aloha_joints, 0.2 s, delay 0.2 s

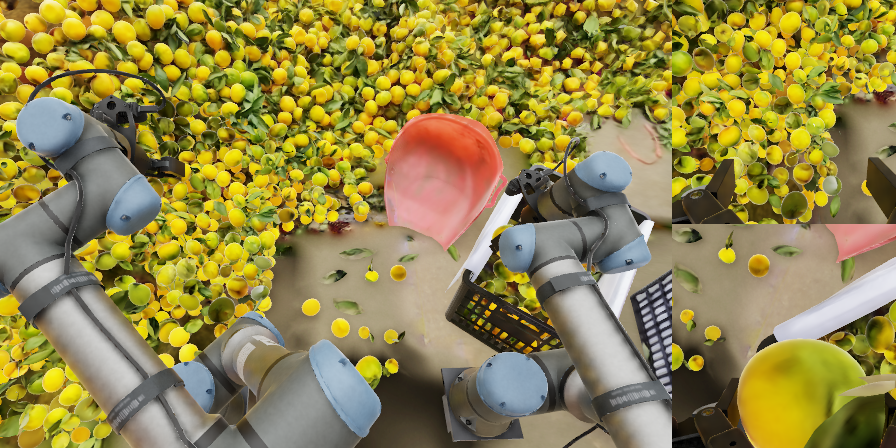R joints -84 -57 -130 -75 99 -19, 303 -381 429, 13 16 -98, 42 -90 -9, 79. L joints -46 -55 -110 -85 70 39, 378 376 609, 47 -2 -88, 0 -100 2, 87. Camera -159 30 1239, 55 -2 -84, -3 -100 0
[-0.803, -0.954, -1.927, -1.480, 1.227, 0.689, 0.99, -1.461, -0.988, -2.262, -1.306, 1.728, -0.326, 0.90]

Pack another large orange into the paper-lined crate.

[-0.803, -0.954, -1.927, -1.480, 1.227, 0.689, 0.99, -1.845, -1.114, -2.076, -1.356, 1.851, -0.709, 0.89]
